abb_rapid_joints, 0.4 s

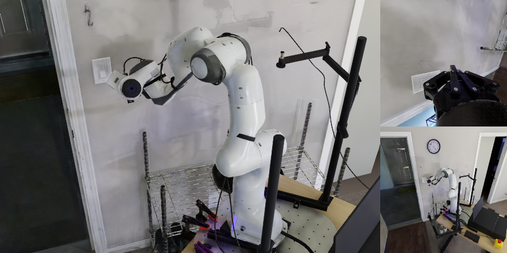R joints -26 15 17 -117 -102 149 25, 697 -169 284, 63 -57 -52, -45 28 -85, 0. Camera -508 1083 1397, 45 -65 -61, -82 -57 0
MoveAbsJ [-25.7,15.1,17.0,-117.0,-102.4,149.1,24.6], vmax, fine, tool0;
g_MoveTo 0.0;

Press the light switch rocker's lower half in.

MoveAbsJ [-21.4,20.6,18.3,-109.6,-109.2,140.7,32.5], vmax, fine, tool0;
g_MoveTo 0.3;
